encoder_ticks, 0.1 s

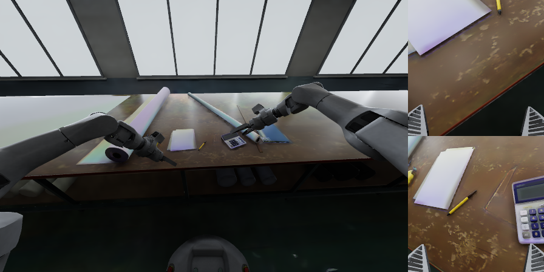R joints 22 -47 -61 -60 62 -66 42, 686 -193 199, 31 60 -74, 46 -77 -44, 119. L joints 13 73 40 -115 -86 66 10, 542 254 95, 40 -24 -88, -52 -86 0, 119. Base. Camera 54 27 639, 81 0 -59, 0 -100 0
2303,1518,1351,1365,2750,1297,2526,119,2193,2879,2501,739,1068,2800,2164,119,0,0,2048

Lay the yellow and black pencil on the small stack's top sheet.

2303,1518,1351,1365,2750,1297,2526,119,2193,2879,2501,739,1068,2800,2164,119,9,-5,2045
